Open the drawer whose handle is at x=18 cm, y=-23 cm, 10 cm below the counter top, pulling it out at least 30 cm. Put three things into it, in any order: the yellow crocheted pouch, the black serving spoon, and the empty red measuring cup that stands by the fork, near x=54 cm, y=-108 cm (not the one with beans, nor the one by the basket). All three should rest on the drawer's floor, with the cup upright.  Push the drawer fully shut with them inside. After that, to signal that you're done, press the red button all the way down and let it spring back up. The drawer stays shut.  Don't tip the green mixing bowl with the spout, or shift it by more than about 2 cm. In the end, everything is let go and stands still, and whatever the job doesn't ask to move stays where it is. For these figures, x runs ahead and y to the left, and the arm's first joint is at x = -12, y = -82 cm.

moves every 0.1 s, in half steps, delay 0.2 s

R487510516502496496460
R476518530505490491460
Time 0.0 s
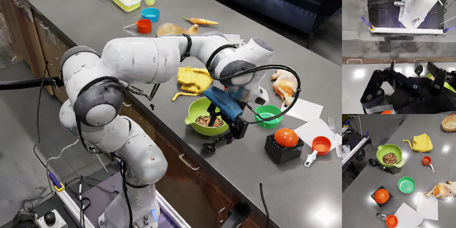C542 R543725470471595490440490580088e456636428

R460530552507484484460
R448536566511480478468
R444536567512480477478
R441538567514482473487
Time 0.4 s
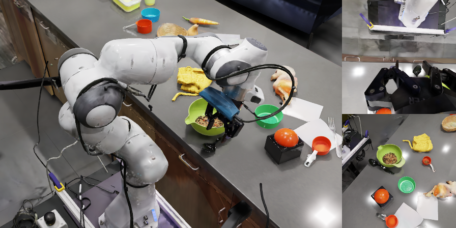C542 R540728476475596489434491575058e453638426

R441540567514482473500
R440540568515482472500
R441542570515482472500
R441542570517482473500
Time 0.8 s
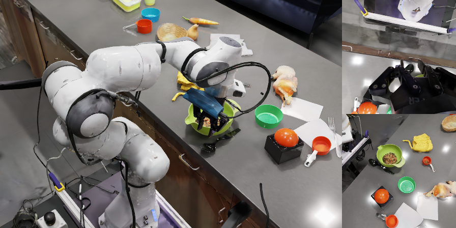C542 R532734486487599492425495566044e447642420

R441542570515482474500
R442542571515482474500
R444542570515482474500
R444542570515482474500
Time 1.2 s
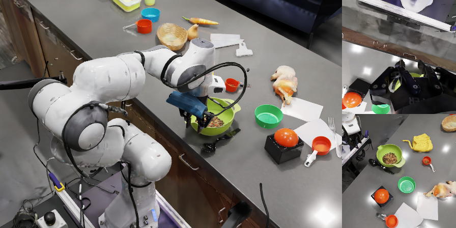C542 R523741496499600497418501557044e443647413

R444542570515482474500
R444540570515482474500
R447540570515480474500
R447540570514480476500
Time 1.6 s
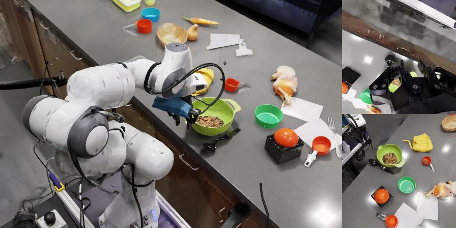C542 R514747507511599504412508547044e441650409

R453542568514480473500e289624590
R466542565514478470500e300634578
R474542566515476464500e346616553
R474542571515474462500e401586531
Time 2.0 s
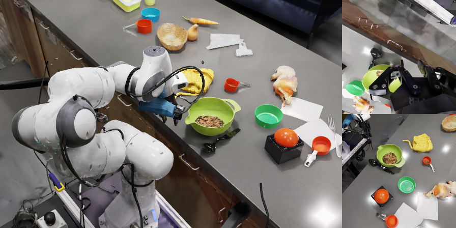C542 R503753517516598510409511540044e431656413

R468538571513472463500
R459532570513472469500
R451532575512472474500
R442536577511474478500
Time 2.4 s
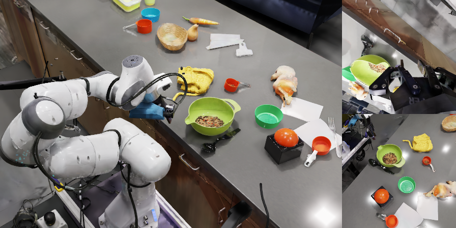C542 R498759527532593520408526530044e417666418

R436542579507476481500
R435544578504478483500
R436546579503482485500e470502577
R437546581500484484500e460518577
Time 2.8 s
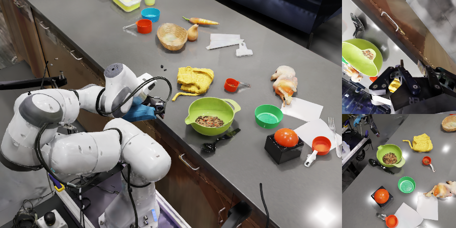C542 R491763536540587528409536519044e416666420

R438544582499484483500
R440540584499484483500
R440536584499484480500
R443534584498484478500
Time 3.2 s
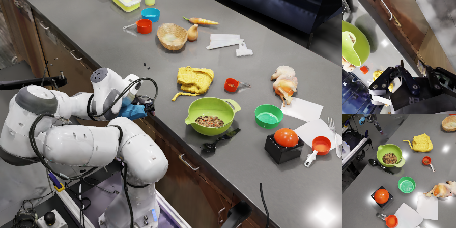C542 R480770547545583532411545507044e410669429

R445532584498484476500
R447532583498484473500
R448532582500484472500
R448532582500484472500
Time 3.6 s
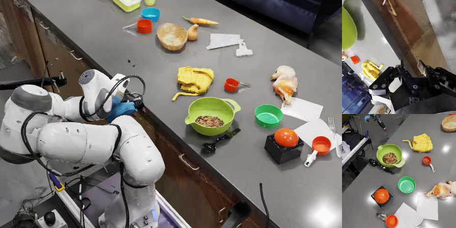C542 R469776558549580534415553498044e405676435

R448534582498484473500
R448536582497486471500
R449538579495486473500
R449538579495486473500
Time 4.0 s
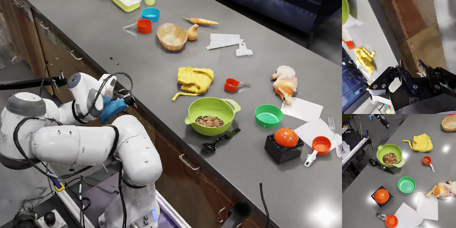C542 R461779567554575539422562490044e401685439

R449540579495486473500
R446540579495486473500
R446542579495486473500
R444542580497486474500
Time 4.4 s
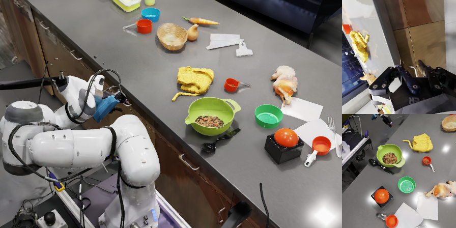C542 R451784579559568543433571480044e397698443

R444542580497486474500
R448544582496482470500e496576555
R453546584495478465500e500572560
R467540567495484473500
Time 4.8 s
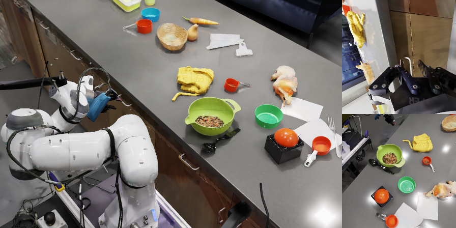C542 R443789588562563547443577473044e396708448

R488546567499490483500
R506552570501498492500
R515556574e515526589
R514546561e512508581
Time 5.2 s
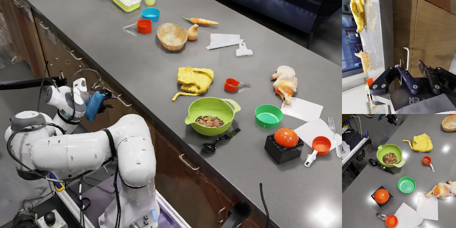C542 R438794597566555551456583466044e396715455

R517542551
R515534543
R515530534
R513528528e511490545
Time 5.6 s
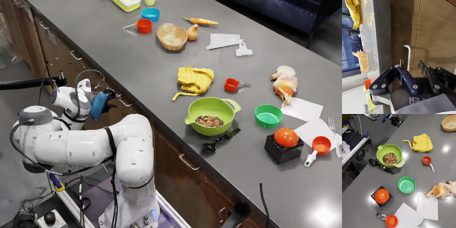C542 R443801605568554550458584466044e398719465

R512526527e512488542
R508524522
R505522519
R503518519499498506500
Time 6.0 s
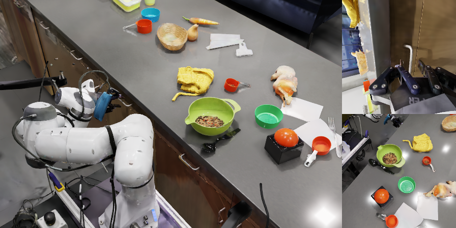C542 R446804608568553551459585467044e399719469

R503516516
R503516516e510476534
R500514513e509476529
R498512510499500506500
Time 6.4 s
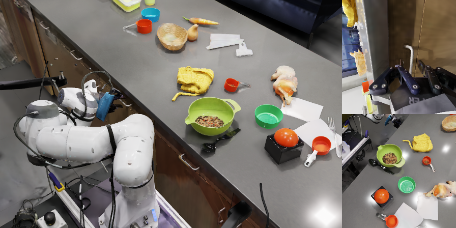C542 R448805610568552551460585467044e399720472

R492510506499502508500
R488508505499502508500
R488506502498502510500
R490506501498502510500
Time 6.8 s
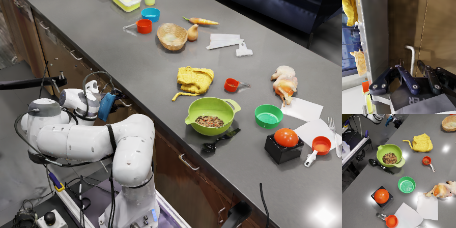C542 R449806611568552552460586467044e400719474

R493504501498500507500
R496502501
hold
hold
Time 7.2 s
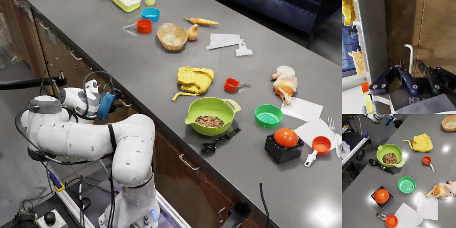C542 R447807611567554551458584467044e400717475

hold
hold
hold
hold
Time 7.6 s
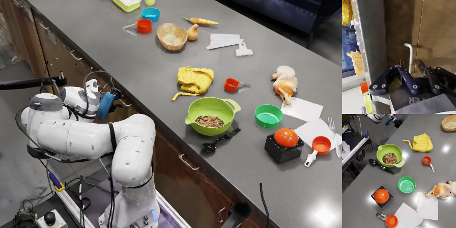C542 R447807611566555551456583466044e401716476

hold
hold
R503494500502500499460
R501490502502500499460
R500490500502500499460
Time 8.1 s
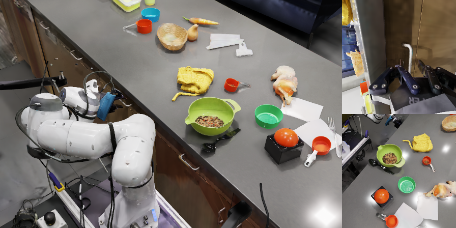C542 R447807611566555551457583466042e401716476

R500490500502500499468
R500490500502500499477
R500490500502500499486
R497496500500500500491
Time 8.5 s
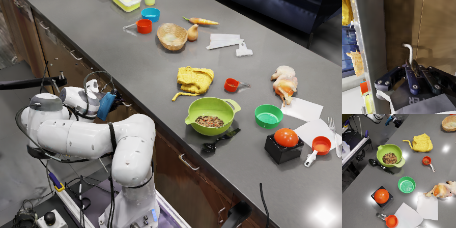C542 R448807611566555551457584466009e401716476

R497496500500500500491
R499496498500500500491
R499496498
R497496500
R473496481
R451496463497500503491
R428496445
R412496432495502507491
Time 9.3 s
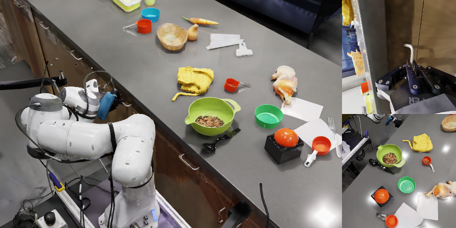C542 R447807611566555551457584466009e400716475

R405496426494502508491e485452445
R405498426492502509491
R406498427491504510491
R411498431491504510491
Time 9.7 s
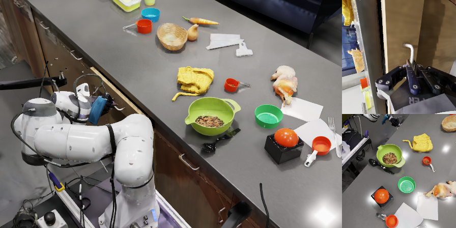C542 R437806603565555552457583466009e398714467

R415498433491504510491
R417498434491504510491
R417498434492504509491
R415498433492504509491
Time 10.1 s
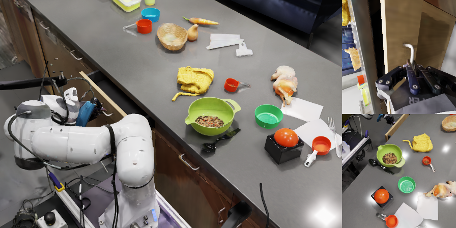C542 R422807592563559551454581463009e396709458

R414498431492504509491
R412498432492504509491
R414498431491506508491
R414498431489506509491
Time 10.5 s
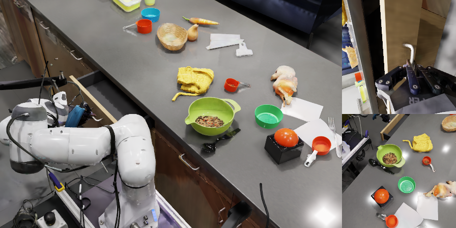C542 R412807584561561550452579462009e396706453

R415498433489506509491
R415498433489506509491
R414498431489508509491
R418498436491508508491
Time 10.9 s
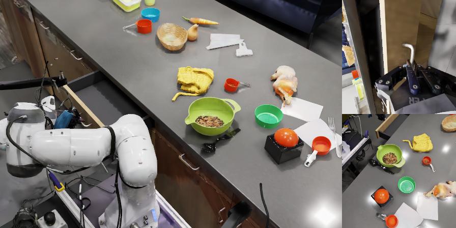C542 R401807575559564549450577460009e396704447

R437498449491508508491
R444498455492506506491
R454498463492506506491
R459498466492508506491
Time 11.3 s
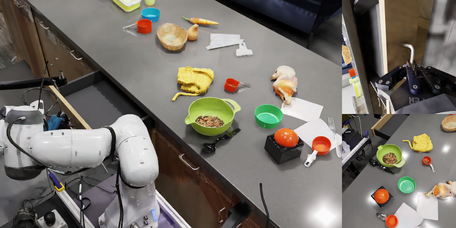C542 R390807567557566548448575458009e396702443

R463498468491508505491
R466498471493508504491
R468498474493508504491
R472498476494506505491
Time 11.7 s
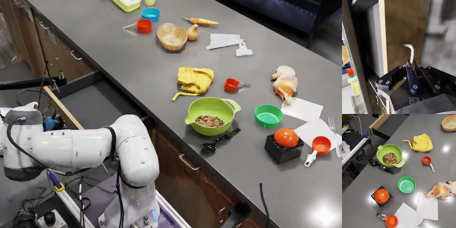C542 R385807563556568547447574457009e396701442

R474498478494506505491
R474498478494506505491
R474498478493506504491
R476498481493506504491
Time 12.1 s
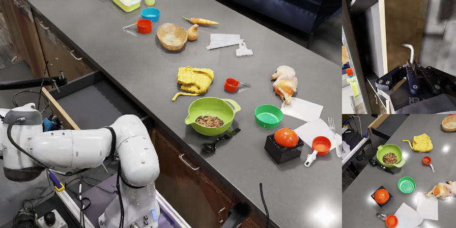C542 R382807561556568547447573457009e397700441

R480498483493506504491
R484498487494506502491
R487498487494508502491
R488498489494508502491
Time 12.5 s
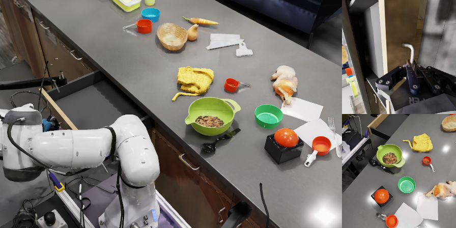C542 R381807560556569547447573457009e397700441

R488498489494506502491
R491498492494506502491
R496498495497506503491
hold
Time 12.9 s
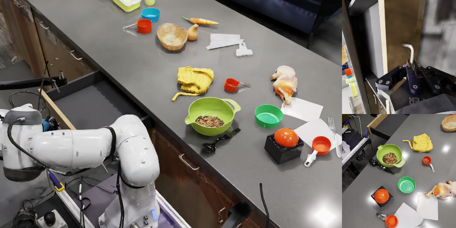C542 R379807559556570545446572457009e397700441

hold
R504498502
R504498502
R504498502
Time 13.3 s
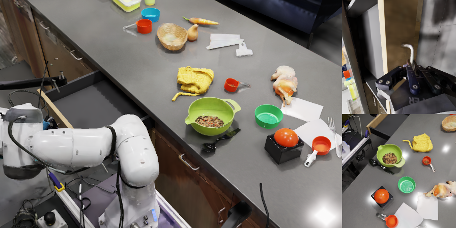C542 R379807558556571543444571457009e397699442

R504498502
R504498502
R504498502502498499540
R504496502502498499540
R496488495502498499540
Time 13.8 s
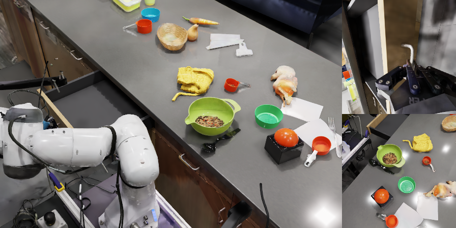C542 R379807558556571543444570457009e397699443

R490484488500498497540
R486460467502494499540
R482438453506492501540
R512418436511484507540
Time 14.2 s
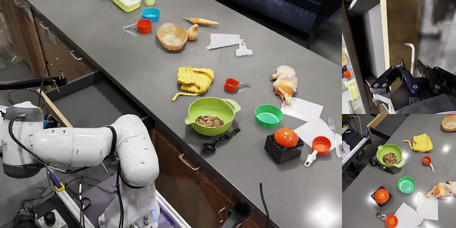C542 R378804558556571543443570457046e398696440

R543406423516478510533
R580408428517474514525
R607414435516474516516
R617438460509480514507
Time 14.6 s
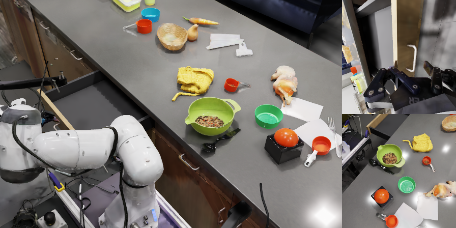C542 R378792551551570549443571458077e401689431

R615458482500486513500
R603472502496490514500
R594476516493490514500
R588474518493492514500
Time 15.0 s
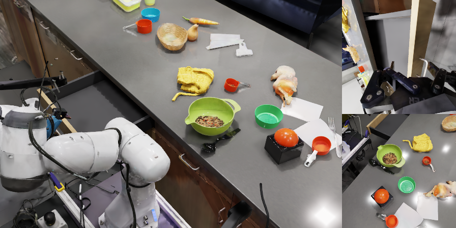C542 R397782545544571555440569459089e411676417

R582474517493492514500
R580474514494490515500
R577472514496490514500
R577472514496490514500
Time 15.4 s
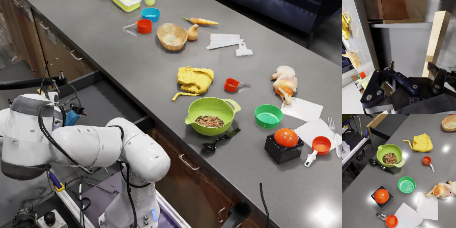C542 R410780547542574552437565458089e414669419

R577470514496490514500
R577470517497490515500
R575468518497490515500
R576468520497492515500
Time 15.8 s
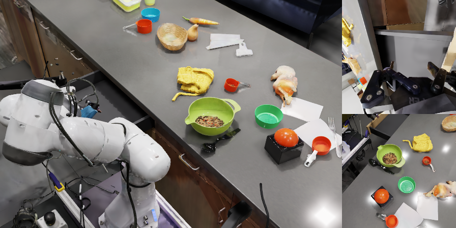C542 R427777549538578549433560456089e420659425

R575468521499492514500
R575468524499490514500
R574466527500490513500
R575466531500490513500
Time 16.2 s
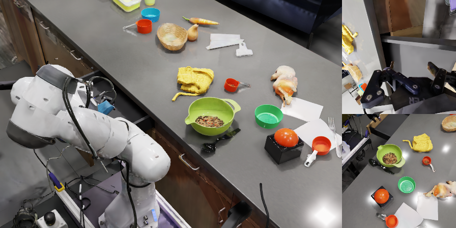C542 R441774550534582545429554456089e426651431

R575466537503490513500
R574466542503490513500
R578466547503492513500
R579464551505492512500
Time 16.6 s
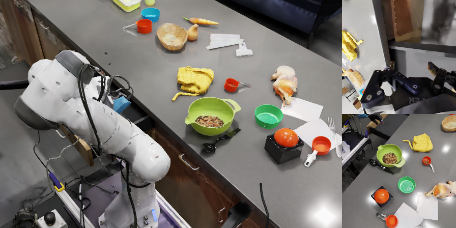C542 R454772551530586542426548454089e434644438

R580462558500494513500
R580462561499496514500
R579462567497496515500
R579462573496498514500
